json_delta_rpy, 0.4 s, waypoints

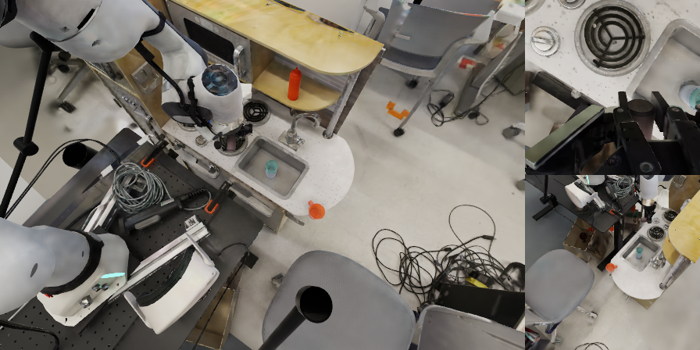R 512 -19 171, 15 16 -97, 57 -82 -5, 27. Camera 224 -361 888, 30 23 -92, 60 -80 0

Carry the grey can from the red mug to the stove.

{"arm": {"position": {"x": 35.7, "y": 56.3, "z": -79.5}, "rotation": {"roll": -1.7, "pitch": -1.2, "yaw": 29.4}, "grip": 0.01}}
